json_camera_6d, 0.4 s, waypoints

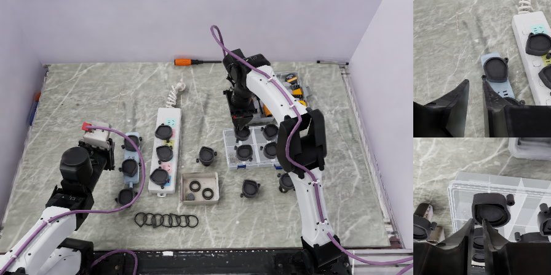R 98 -39 1057, -9 44 90, 98 -12 16, 11. L -275 17 952, 14 -68 72, 98 19 0, 16. Camera 976, 1 -51 -86
{"right": {"position": [0.098, -0.039, 1.057], "rotation": [-0.171, -0.892, 0.418, 0.981, -0.115, 0.156], "gripper": 0.011}, "left": {"position": [-0.275, 0.017, 0.952], "rotation": [0.136, -0.705, -0.696, 0.981, 0.195, -0.005], "gripper": 0.016}}

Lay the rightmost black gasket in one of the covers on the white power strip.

{"right": {"position": [0.124, -0.058, 1.000], "rotation": [-0.106, -0.956, 0.272, 0.994, -0.091, 0.068], "gripper": 0.010}, "left": {"position": [-0.232, 0.068, 0.939], "rotation": [0.088, -0.886, -0.455, 0.996, 0.091, 0.016], "gripper": 0.016}}
